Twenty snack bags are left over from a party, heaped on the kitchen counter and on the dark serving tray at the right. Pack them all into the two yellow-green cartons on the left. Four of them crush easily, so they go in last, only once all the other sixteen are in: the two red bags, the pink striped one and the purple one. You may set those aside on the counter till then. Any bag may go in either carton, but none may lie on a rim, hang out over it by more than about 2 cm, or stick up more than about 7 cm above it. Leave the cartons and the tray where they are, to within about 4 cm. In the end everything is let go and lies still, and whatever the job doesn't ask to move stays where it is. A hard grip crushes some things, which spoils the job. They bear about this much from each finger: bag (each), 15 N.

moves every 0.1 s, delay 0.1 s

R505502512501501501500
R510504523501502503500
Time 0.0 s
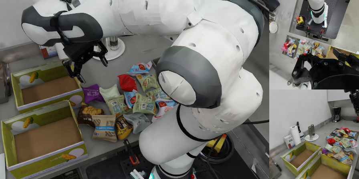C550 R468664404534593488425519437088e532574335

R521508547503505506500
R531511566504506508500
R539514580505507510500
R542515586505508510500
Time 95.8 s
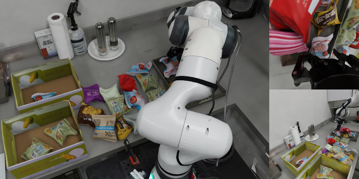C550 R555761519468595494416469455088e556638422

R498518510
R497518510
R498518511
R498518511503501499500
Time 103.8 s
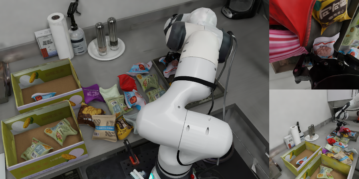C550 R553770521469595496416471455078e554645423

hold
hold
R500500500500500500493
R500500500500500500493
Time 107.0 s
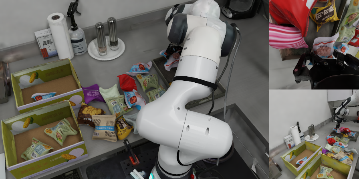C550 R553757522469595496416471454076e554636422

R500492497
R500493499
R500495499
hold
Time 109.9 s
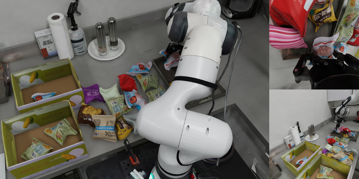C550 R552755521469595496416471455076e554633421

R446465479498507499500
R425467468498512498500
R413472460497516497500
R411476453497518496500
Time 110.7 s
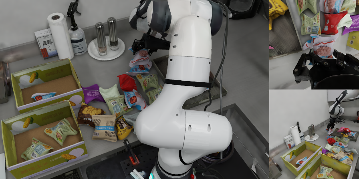C550 R505743513468595503407469479076e536613416

R422477454498520496500
R423478456498520496500
R425479457498520496500
R426479459499520496500
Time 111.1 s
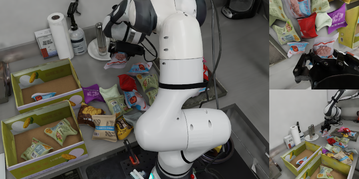C550 R476739503470595506405470498076e522606410

R426479462499521496500
R426480463499521497500
R426480465499521497500
R426480467499520496500
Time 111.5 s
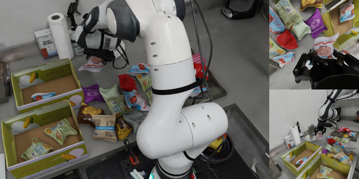C550 R448735492472596509406471518076e507603403

R426480470500520496500
R424480473500520496500
R423482474500520496500
R424491477499518496500
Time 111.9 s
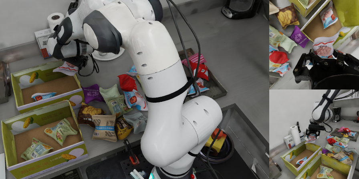C550 R421729482475596514411472537076e492603395

R425500481499517496500
R447528496499512496500
R469552509500507496500
R493571522500503495500
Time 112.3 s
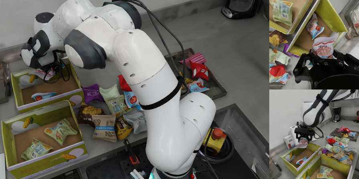C550 R398729474478596515418473550076e480609389

R507579530501502496500
R509579532502501497500
R507576530
R502563524
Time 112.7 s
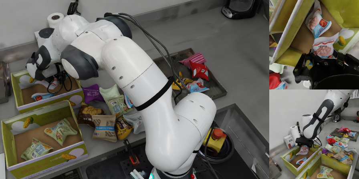C550 R400752479482597515419477553076e474625395

R499551520
R496530515501498501512
R495513510501498501512
R495502507501497501509
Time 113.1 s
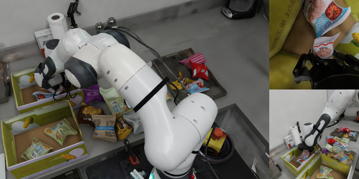C550 R401768484483597516419477554083e473639400

R497497504
R499497502
R501499501
R502500501
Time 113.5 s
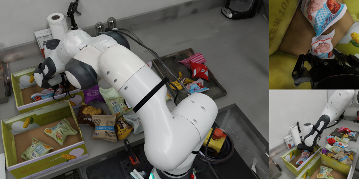C550 R399768485481597516419476554088e473641400

R502500501
hold
hold
hold
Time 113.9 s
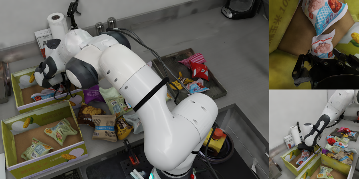C550 R400768485481597516418476552088e473641401

hold
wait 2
R500487499
R500474499
R501448499
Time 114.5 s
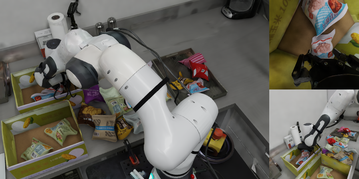C550 R399767486481597516418475552088e474640401

R504426497
R516409495498500497500
R528401494496499494500
R553413498495495490500
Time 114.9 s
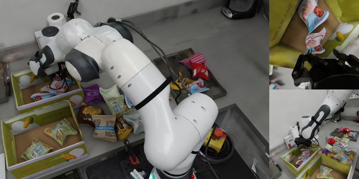C550 R397748489479596518418473550088e476630399

R573429501494492487500
R591462507494490485500
R600488511494489485500
R601512513494488485500
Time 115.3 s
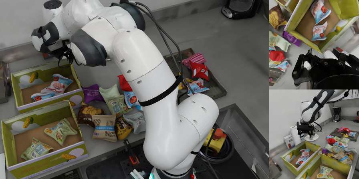C550 R415727494489598514412484544088e484614398

R598524513494487485500
R594529513494487485500
R591529515494487486500
R588530518494487486500
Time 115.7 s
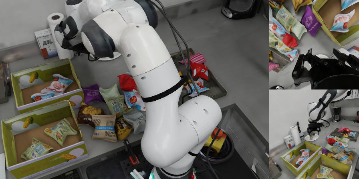C550 R445734500502600508405499532088e492612402

R588531520494487486500
R587531522495487485500
R586531524495488485500
R581530525495488486500
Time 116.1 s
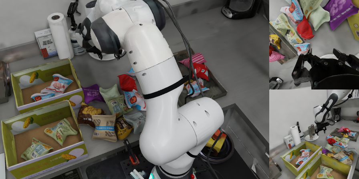C550 R473743506515599504403514519088e497616408

R578529526495488486500
R562523522496490489500
R549518519497492491500
R527510512498495494500
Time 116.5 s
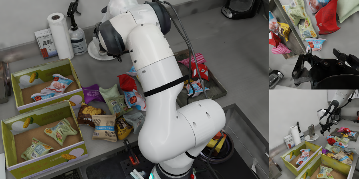C550 R496752513526596502404526507088e501623414

R512503508499498496500
R502499505499499497500
R500498503
R501498502
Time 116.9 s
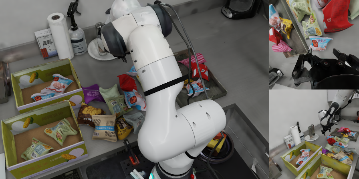C550 R501754515529596502404529504088e502626416

hold
hold
hold
hold
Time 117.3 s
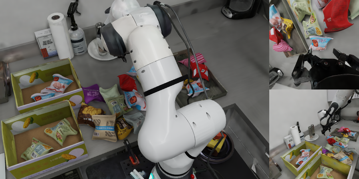C550 R501754515530595502405530503088e502626416

hold
hold
hold
hold
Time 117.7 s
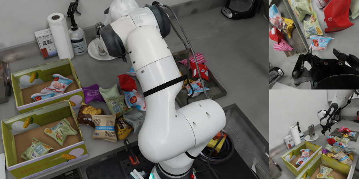C550 R501754515531595502405531503088e501627416

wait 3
R500502499
R501505499
R502508499
R502510499500500500500
R503511501
R503512502500500500500
R503511504
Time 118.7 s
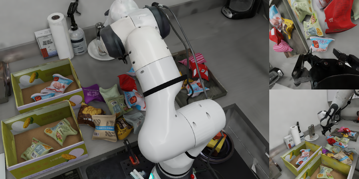C550 R502756514532595501405532503088e501628416

R503512504
R503511504500500500500
R502510504
R502510505
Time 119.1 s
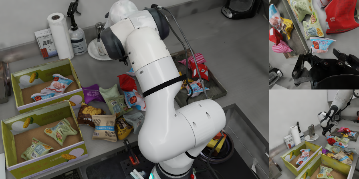C550 R503759514533594500406533502088e501630417

R503510504
R504510504
R504511504
R504511504
